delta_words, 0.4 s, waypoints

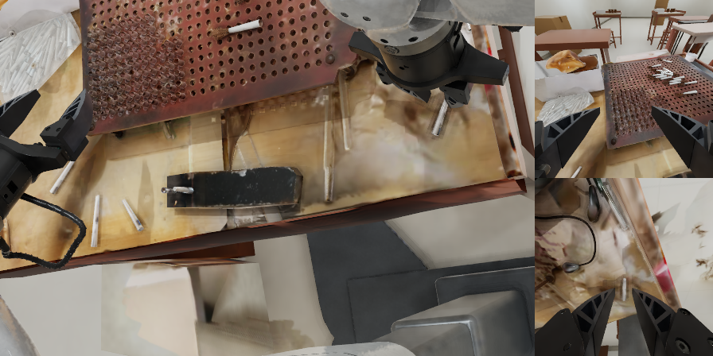R -158 677 143, -8 97 -23, 94 0 -33, 26. L -577 564 166, 9 59 80, 99 0 -12, 90. Camera 709, -46 88 9, 89 47 0

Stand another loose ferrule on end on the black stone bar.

R right 2 down 18 away 1 tipaway 0 open 1
